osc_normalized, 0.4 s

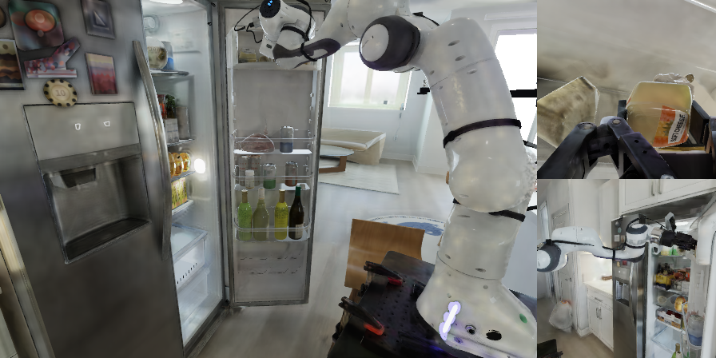R 749 -414 1513, 42 -88 -25, -81 -48 33, 56. Camera 73 629 1342, 55 -78 -30, -81 -58 2

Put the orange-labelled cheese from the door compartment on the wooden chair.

[-0.005, 0.004, 0.106, 0.000, 0.000, 0.000, -0.27]
